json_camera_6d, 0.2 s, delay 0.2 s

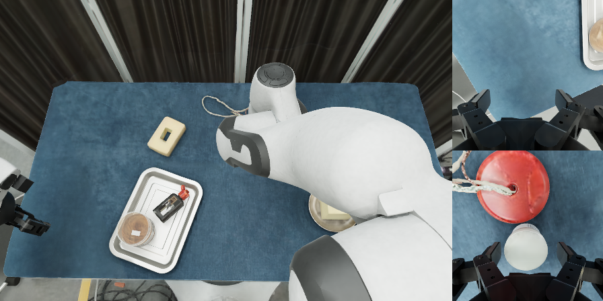R 100 -15 883, 3 39 92, 95 27 -14, 73. L -446 154 708, 2 37 93, 88 44 -19, 85. Camera 859, -1 -37 -93
{"right": {"position": [0.100, -0.015, 0.883], "rotation": [0.304, -0.880, 0.364, 0.952, 0.271, -0.141], "gripper": 0.073}, "left": {"position": [-0.446, 0.154, 0.708], "rotation": [0.474, -0.822, 0.317, 0.880, 0.435, -0.189], "gripper": 0.085}}

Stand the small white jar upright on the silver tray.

{"right": {"position": [0.097, -0.014, 0.897], "rotation": [0.298, -0.888, 0.350, 0.954, 0.272, -0.125], "gripper": 0.073}, "left": {"position": [-0.446, 0.154, 0.708], "rotation": [0.474, -0.821, 0.317, 0.880, 0.435, -0.189], "gripper": 0.085}}
